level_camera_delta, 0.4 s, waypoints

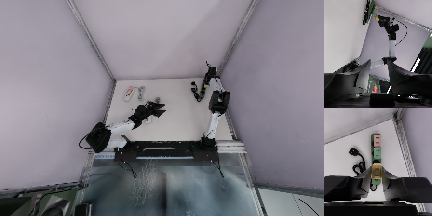R 399 834 754, 23 71 67, 94 0 -33, 26. L -18 745 436, 77 19 61, -3 -94 33, 48. Camera 958, -3 86 50, 100 4 0

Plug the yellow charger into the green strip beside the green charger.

R503515505500501500484 L500500500500500500501
